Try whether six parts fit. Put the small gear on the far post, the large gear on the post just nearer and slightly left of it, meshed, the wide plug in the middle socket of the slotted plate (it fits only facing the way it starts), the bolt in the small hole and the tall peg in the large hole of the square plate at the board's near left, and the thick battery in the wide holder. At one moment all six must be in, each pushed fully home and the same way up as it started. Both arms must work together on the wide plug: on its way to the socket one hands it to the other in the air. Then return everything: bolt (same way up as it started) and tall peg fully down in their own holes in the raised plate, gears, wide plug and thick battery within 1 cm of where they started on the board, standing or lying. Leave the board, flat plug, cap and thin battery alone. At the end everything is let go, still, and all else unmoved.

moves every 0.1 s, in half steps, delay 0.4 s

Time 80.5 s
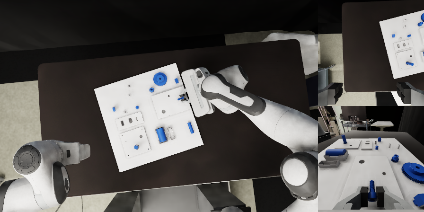C584 R523811288425561476470500595011e605701222 L418752235498600501600501506078e451656128

R463480427497552433490
R462484424499554429490
R467482428499554427490
R472478432501554428490
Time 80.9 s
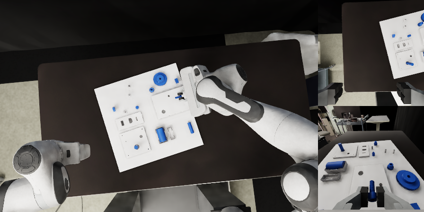C584 R519800287431570481480506598011e600690217 L418752235498600501600501506078e451656128

R476476438503552429490
R477478440503550433490
R489484455505538453490
R488490453502538454490
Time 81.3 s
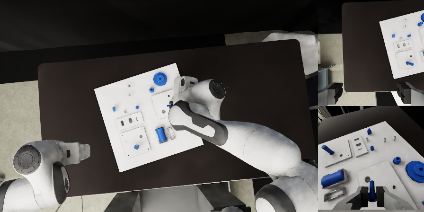C584 R511800279451587491504513599011e582678211 L418752235498600501600501506078e451656128

R485498448490544458490
R477502442480554456490
R458502440472560460490
R447504442469562463490
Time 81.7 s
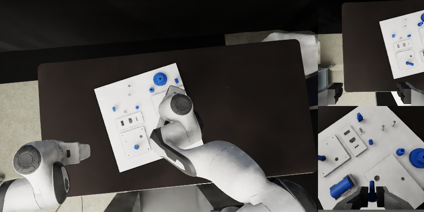C584 R504797270486599499534506594011e560670199 L418752235498600501600501506078e451656128

R443514447466562464490
R438526447464564465490
R435536446461566468490
R428540446461568468490
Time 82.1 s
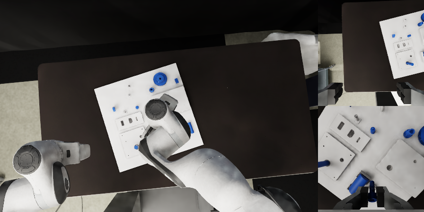C584 R500796260507599489559504581011e552670195 L418752235498600501600501506078e451656128

R432546453462562471490
R438548460465558474490
R448564479475540487490
R457576490483524494490
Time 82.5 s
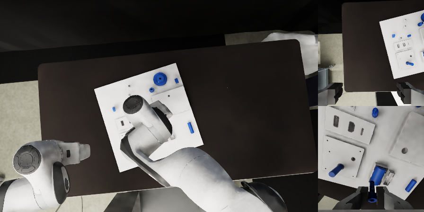C584 R493795252520594472580501560011e547673196 L418752235498600501600501506078e451656128

R468572499489512500490
R475560499492508504490
R477544500494508504490
R478532501496506505490
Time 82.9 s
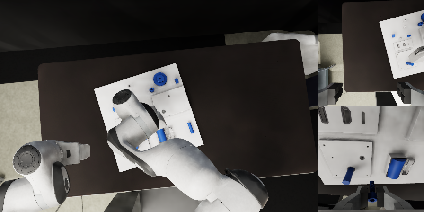C584 R485801245523584451594495535011e539682203 L418752235498600501600501506078e451656128

R481520499498506506490
R482516498498506506490
R484512496498506506490
R485512494498506506490
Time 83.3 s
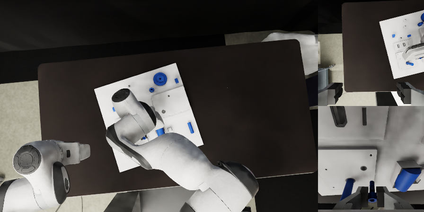C584 R484809245524583449594494533011e536688207 L418752235498600501600501506078e451656128

R485514494498506506490
R485514494498506506490
R487514495498504506490
R492512497
R496508500
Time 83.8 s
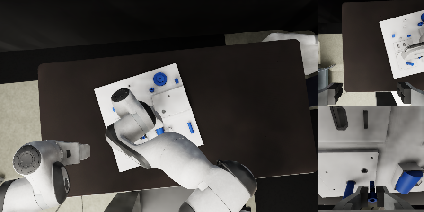C584 R483810246523583449594494533011e536689207 L418752235498600501600501506078e451656128

hold
hold
R499496502
hold
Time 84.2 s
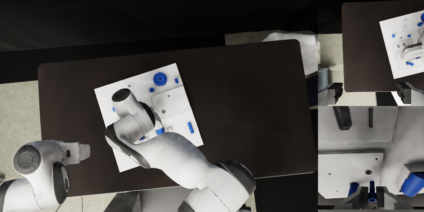C584 R482811245521583448595496530011e535690208 L418752235498600501600501506078e451656128

hold
hold
hold
hold
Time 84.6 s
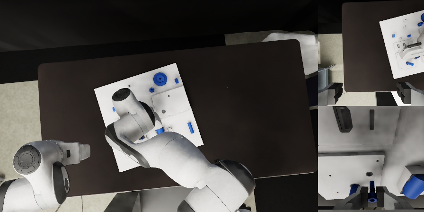C584 R481812245520583448595496530011e535690208 L418752235498600501600501506078e451656128

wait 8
R500502500
R499506502
R499508502
R497510503
R497510503
R497510503
R496510505
R496512505
R496510505
R495510507
R495506507
R496502505
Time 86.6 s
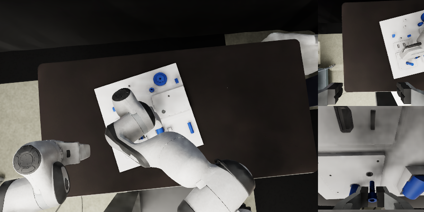C584 R481812245520583447595497531011e535690208 L418752235498600501600501506078e451656128

R497500503
hold
R499498502
R499500502
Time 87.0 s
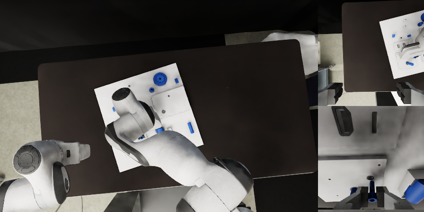C584 R481813246520583447595497531011e535692209 L418752235498600501600501506078e451656128

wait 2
R500502500
R499502502
hold
R497502501
hold
R499502502
R499502502
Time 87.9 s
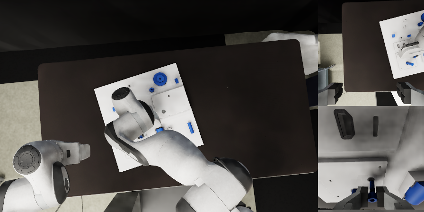C584 R480814246520583447595497531011e534692209 L418752235498600501600501506078e451656128

hold
R499502502
R499502502
R499504504
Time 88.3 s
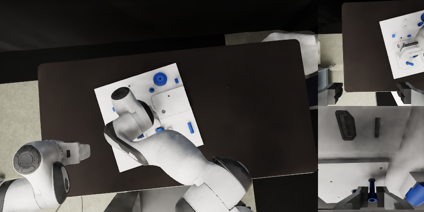C584 R480814246520583447595497531011e534693209 L418752235498600501600501506078e451656128

R499504504
R499504504
R499506504
R499506502
R499508502
R500508500502500501490
R500508500503500503490
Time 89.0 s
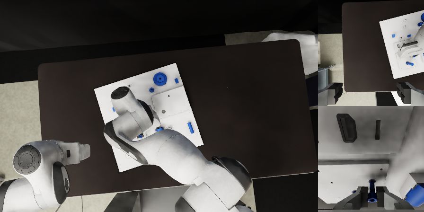C584 R479814247520582447595497531011e534693209 L418752235498600501600501506078e451656128

R500506500
R500506500505500504490
R500506500507500505490
R501508498506500507490
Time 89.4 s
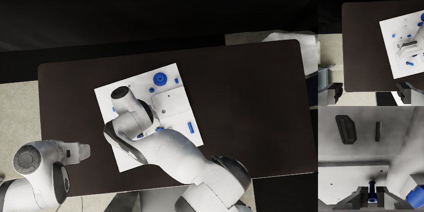C584 R479815247520582447595497531011e534694210 L418752235498600501600501506078e451656128

R501508498506500507490
R501504498506500507490
R501500498506500507490
R501500498506500507490
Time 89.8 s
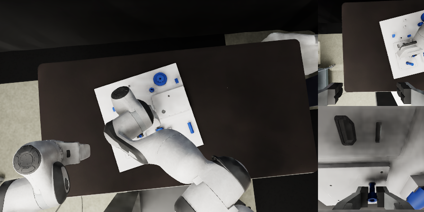C584 R479815247520583447595497531011e534694210 L418752235498600501600501506078e451656128

R501502498506502507490
R501504498506502507490
R501502498506502507490
R501502498506502507490
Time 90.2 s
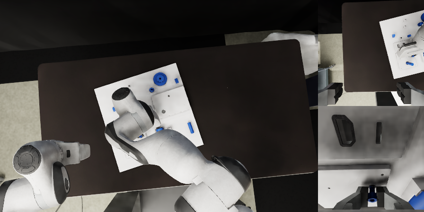C584 R479816247519584448595498531011e534694210 L418752235498600501600501506078e451656128

R501502498506502507490
R501502498504502506490
R501502498504502506490
R501502498504502506490
